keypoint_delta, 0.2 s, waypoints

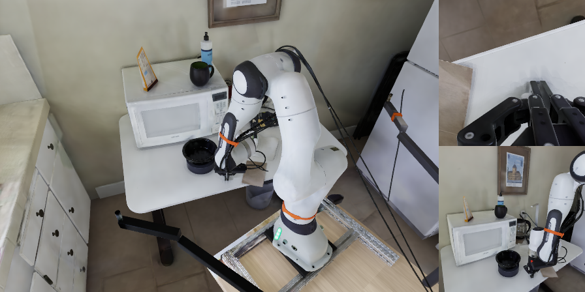R 36 1046 904, 0 100 2, -100 0 -1, 8. Camera 1059, 0 68 74, 100 0 0

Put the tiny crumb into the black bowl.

R502493499494500497508500497
